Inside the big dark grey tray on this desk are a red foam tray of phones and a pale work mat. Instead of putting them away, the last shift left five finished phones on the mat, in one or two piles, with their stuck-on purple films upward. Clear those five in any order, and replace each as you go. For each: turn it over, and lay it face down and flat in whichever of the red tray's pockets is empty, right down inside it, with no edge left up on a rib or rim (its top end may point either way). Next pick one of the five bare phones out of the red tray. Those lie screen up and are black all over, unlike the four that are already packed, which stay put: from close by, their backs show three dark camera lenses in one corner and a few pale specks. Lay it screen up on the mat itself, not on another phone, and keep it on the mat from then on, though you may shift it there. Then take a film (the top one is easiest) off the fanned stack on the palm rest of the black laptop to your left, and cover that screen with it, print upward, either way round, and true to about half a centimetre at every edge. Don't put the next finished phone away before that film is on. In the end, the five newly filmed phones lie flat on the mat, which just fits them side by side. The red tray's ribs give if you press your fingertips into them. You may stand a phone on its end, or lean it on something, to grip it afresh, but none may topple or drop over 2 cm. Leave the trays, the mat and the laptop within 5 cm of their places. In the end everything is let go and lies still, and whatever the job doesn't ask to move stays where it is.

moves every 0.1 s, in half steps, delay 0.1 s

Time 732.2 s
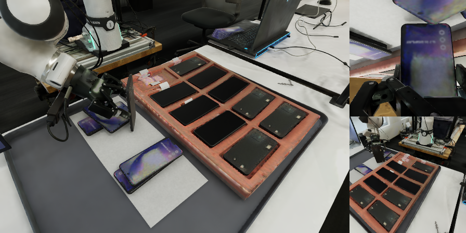C544 R475601362579562503497499600075e421465430

R522494487497502488490
R518494490500500490490
R513496493500500492490
R507498496
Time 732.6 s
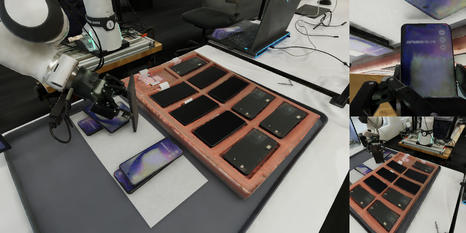C544 R478600360582558502498500600075e420466429

hold
hold
hold
hold
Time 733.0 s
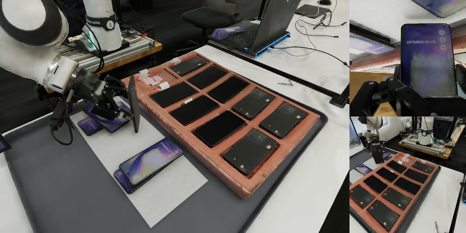C544 R478600360582557502498500600075e420467428

hold
R499502502
R498506500
R498510500
R498512500
R498516500
R498518500
R498514499
R497512497
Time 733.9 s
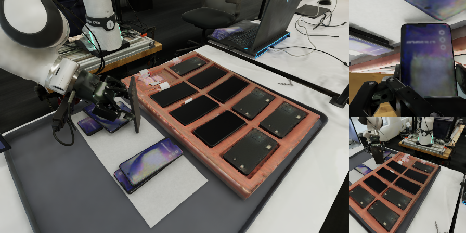C544 R478602360582557502498500600075e420467428

R497508497
R497506495
R497506497
R495506497
R496506499
R496506499
R496506499
R498506499
R498504499
R498506499
R498504499
R498504499
R498504499499500504514
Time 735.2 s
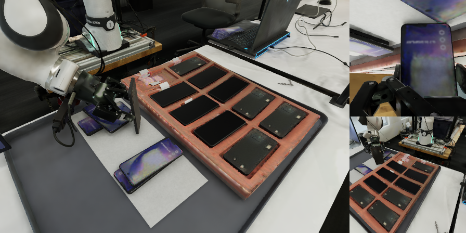C544 R478602360583556502498500600075e420468427

R498504499499500504513
R498504499499500504513
R500502502500500502506
R505498505
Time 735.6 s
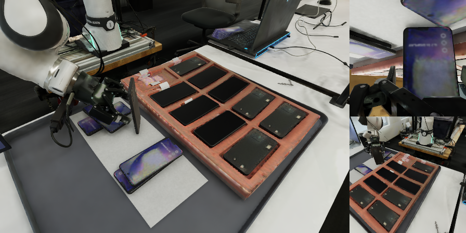C544 R477603359581558501499501600088e420468427

R505498505
R505498505
R503498503
R500496502
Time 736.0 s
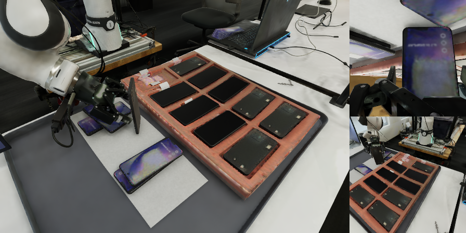C544 R478603360581558501498500600088e420468427

R500496502
hold
R486484503501500506500
R472472503501500512500
R464452504501498529500
R459434510502498543500
R469424516500498553500
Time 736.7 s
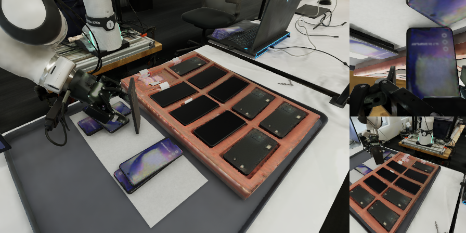C544 R474600357577564501498501600088e422464431

R483420523500498560500
R488422526500500562500
R488426527500500562500
R483432524500502560500
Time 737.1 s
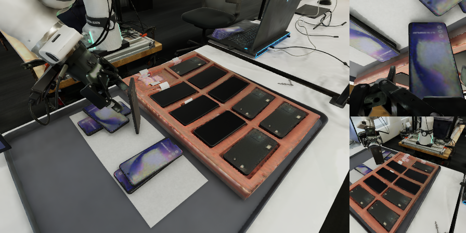C544 R473589358555583502496500600088e429456443

R480434521498502560500
R479438517498504560500
R483442514496504561500
R496456511495504559500
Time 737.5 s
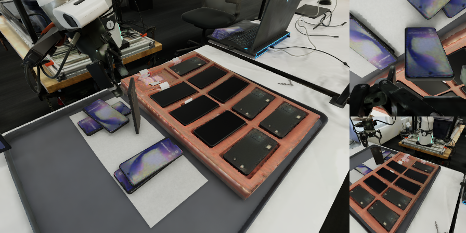C544 R473579359528596502495499600088e433451453

R511470510497504558500
R523484509497504556500
R531492503499504558500
R534496496499504558500
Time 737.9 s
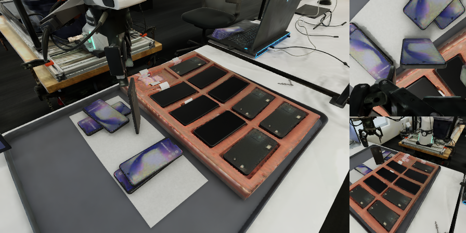C544 R476575362500600500496500600088e437450456

R537500489499504558500
R535508484497504558500
R534512480498504560500
R524526478498504560500
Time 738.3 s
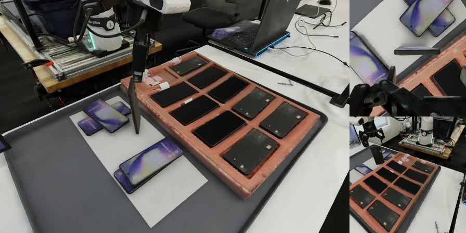C544 R483575364469595499496499600088e445454451

R514538474498502560500
R506550472496502561500
R499556471496502561500
R497558472494502561500
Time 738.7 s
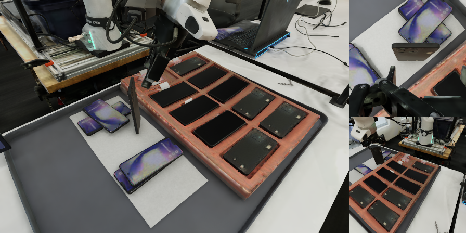C544 R484581364446584499496498600088e454462443

R499558471494502561500
R501556471494502561500
R503554470493502557500
R505540470492502543500
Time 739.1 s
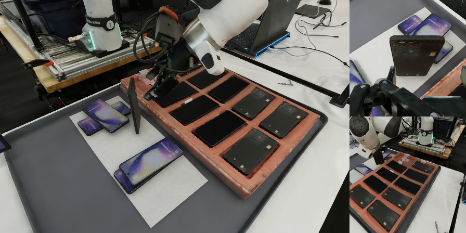C544 R484589364424565499496497600088e466475436

R505534470493502539500
R502526473492502537500
R500522475494502534500
R503520477494500526500
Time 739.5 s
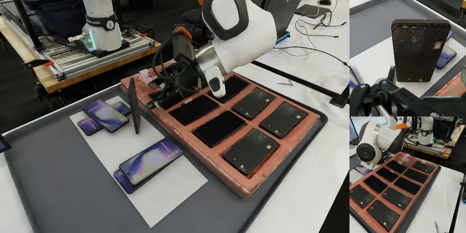C544 R484594363414550499497497600088e476488433

R503520479493500524500
R502516481493500524500
R500516482493500524500
R502514481494500520500
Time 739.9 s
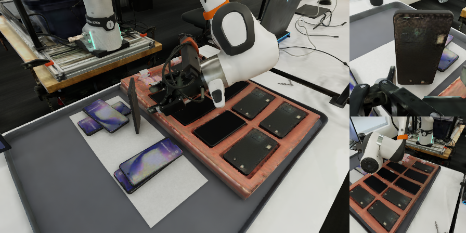C544 R484596363410543498497497600088e479495432

R500514484494500518500
R500512484494500518500
R498508484495500514500
R500504484496500509500
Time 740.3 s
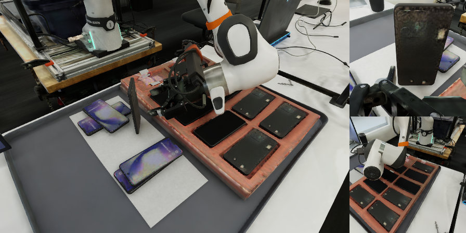C544 R484598362407537498497498600088e482501432

R498502484496500507500
R498498484495500505500
R497498486497500505500
R497498486497500505500
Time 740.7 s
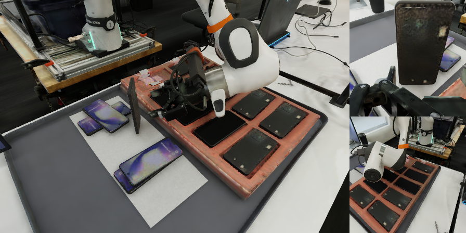C544 R485598362407536498497499600088e483503431

R496502491
R496504493
R497504497
hold
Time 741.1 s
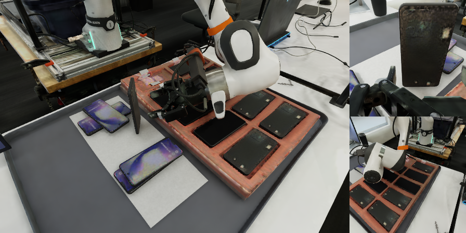C544 R484598361406534497497500600088e483504431

hold
hold
hold
hold
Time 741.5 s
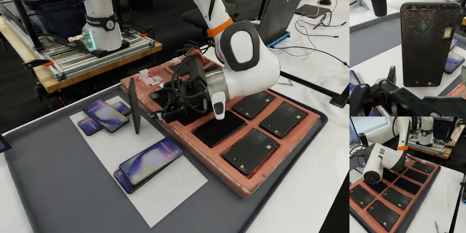C544 R484598360406534497497500600088e483505431

hold
hold
hold
hold
